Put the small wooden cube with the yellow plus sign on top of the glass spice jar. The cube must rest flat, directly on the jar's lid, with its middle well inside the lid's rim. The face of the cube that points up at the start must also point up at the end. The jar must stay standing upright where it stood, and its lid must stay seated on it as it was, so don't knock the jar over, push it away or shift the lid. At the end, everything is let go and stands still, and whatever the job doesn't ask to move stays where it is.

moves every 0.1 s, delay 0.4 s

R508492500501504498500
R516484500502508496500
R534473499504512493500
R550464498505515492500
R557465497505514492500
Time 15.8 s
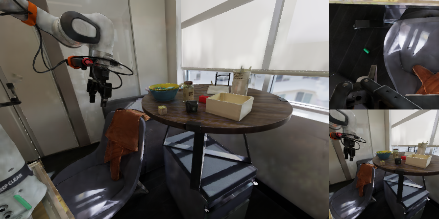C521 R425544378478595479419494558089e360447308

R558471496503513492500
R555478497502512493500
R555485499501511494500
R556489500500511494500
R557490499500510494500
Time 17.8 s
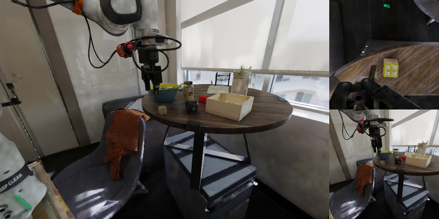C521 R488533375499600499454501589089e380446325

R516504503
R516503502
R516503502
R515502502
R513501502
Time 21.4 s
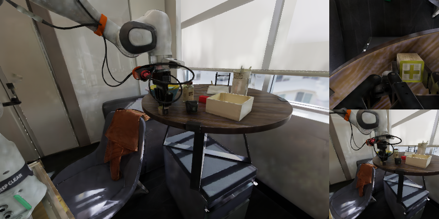C521 R498552375499600500459500591032e391449333

hold
hold
hold
hold
R501488500
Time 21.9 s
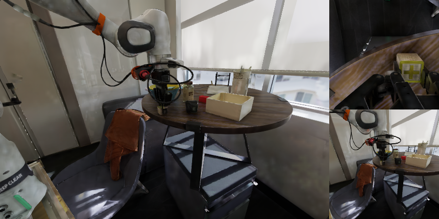C521 R497552375500600500459500591029e390448332

R501476500
R505454505
R508437508
R516428517
R523428525
R532438537
R541449546497501502490
R545468550497502503490
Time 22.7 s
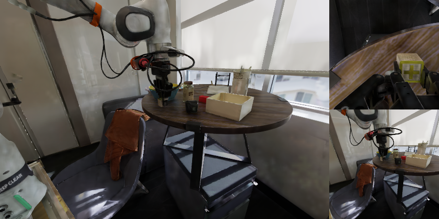C521 R499540376501600502459499591029e389448332

R546483551498502503490
R545492549498501503490
R534498538498501503490
R533500537499501503490
R532501536499501503490
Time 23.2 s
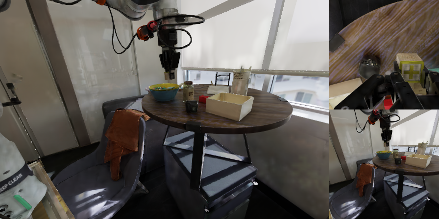C521 R507518385503600502458500591029e393450336

R531501535500502503490
R530503533500502503490
R524504527
R520506524
R517507521
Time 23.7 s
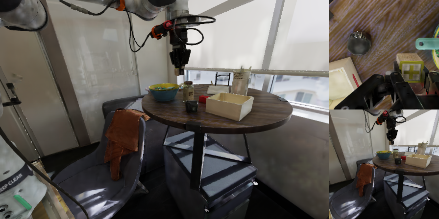C521 R519515398502600500458501591029e408460348

R514507519
R512507518
R510507517
R509507516
R509507515
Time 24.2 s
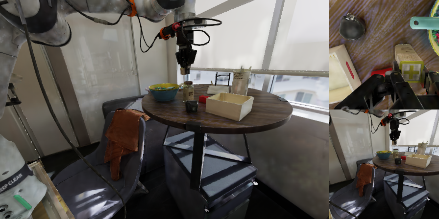C521 R526516405502600499459501591029e418469354

R508507515
R506506513
R504506511
R502506509
R501505508
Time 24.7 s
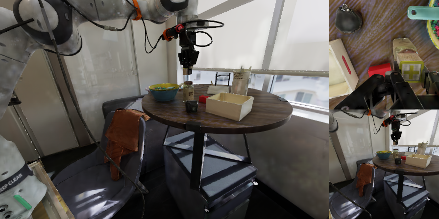C521 R529517408501600499459501591029e424476357

R499505507
R499505507e508513502
R500503506
R501499505
R501495504
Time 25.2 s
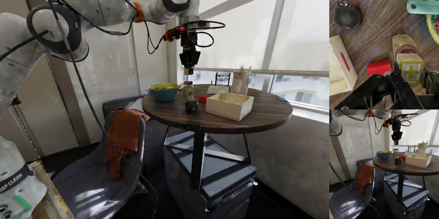C521 R531517409501600499459502591029e427481358

R500493503
R500494501
R500497500
hold
R500502499
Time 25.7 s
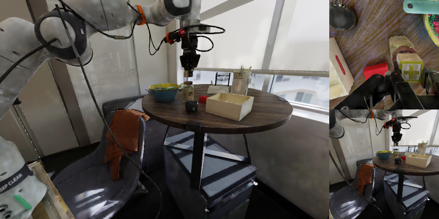C521 R531519411499600500460500592029e430485358

R500502500
hold
hold
hold
hold
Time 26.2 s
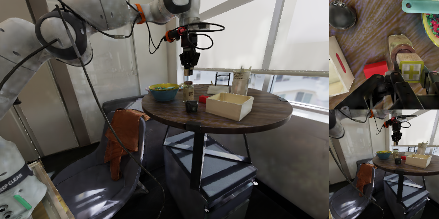C521 R531518411500600500460500592029e430485358

hold
R501502500
R501505501
R502507502
R502509502
R503511502
R504511502
R503511502
R502510502
R500508502
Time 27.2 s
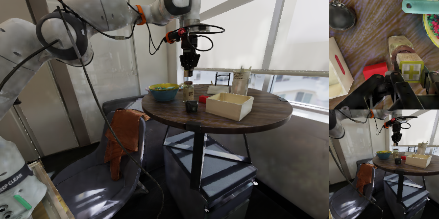C521 R531520411499600500460500592029e430485358

R498506502
R497504501
R497503500
R497503499
R497503499
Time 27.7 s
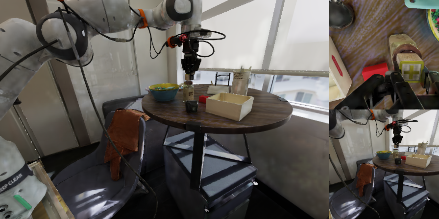C521 R532524411499600500460499592029e430485359

R497504498
R497505498
R497507498
R497508499
R497510499
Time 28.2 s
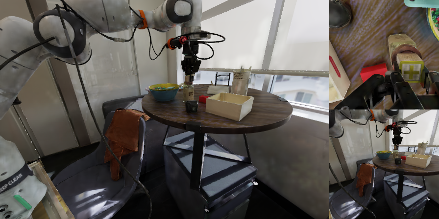C521 R532526412499600501460499592029e429484359

R497510499
R500500500500500500490
hold
hold
hold
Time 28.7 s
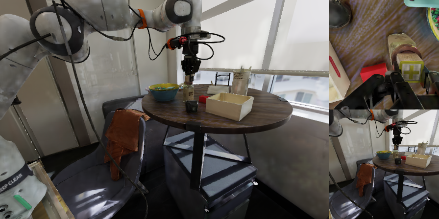C521 R532526412499600501461499592029e428482358

R500500500500500500526
R500500499500500500526
R500500499500500500526
R500500499500500500518
R500500499499500500508
hold
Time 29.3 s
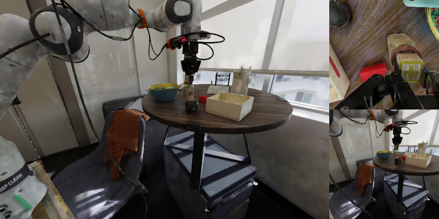C521 R532526412499600502461498592033e428482358

hold
hold
hold
hold
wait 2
R501488500500500500521
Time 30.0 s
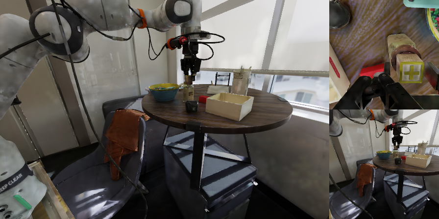C521 R532526412499600502461498592055e428482358

R500475500500500500521
R500460500502500497531e520529499
R503468501503500496522
R505481500502500496512
R505494501
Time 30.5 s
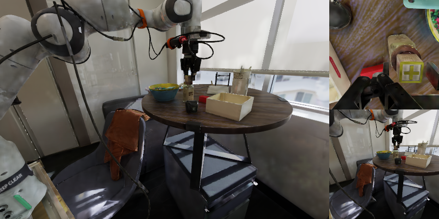C521 R531524412499600501460499592062e429483358

R505502501
R504503500
R504501499
R502499498
R501498498
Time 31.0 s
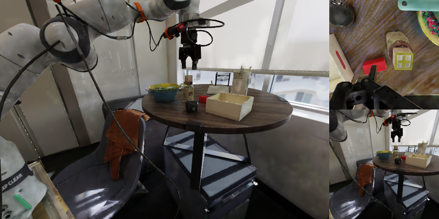C521 R531515412501600502461498592089e432489358

R501498498
R501499498
R501500498
hold
hold
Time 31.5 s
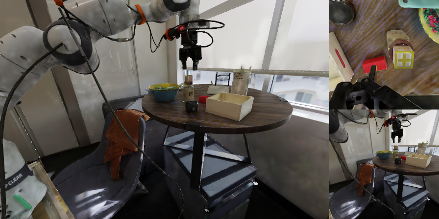C521 R532515412502600502461499592089e433491359

hold
hold
hold
hold
hold
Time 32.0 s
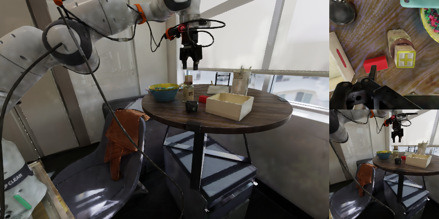C521 R532515412502600502461498592089e433491358

hold
hold
hold
hold
hold
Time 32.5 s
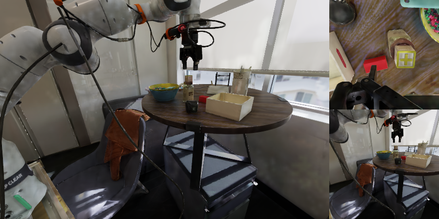C521 R532515412502600502460498592089e433491358

hold
hold
hold
hold
hold
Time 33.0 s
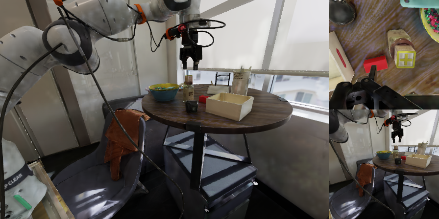C521 R532515412502600502460498592089e433491358

done
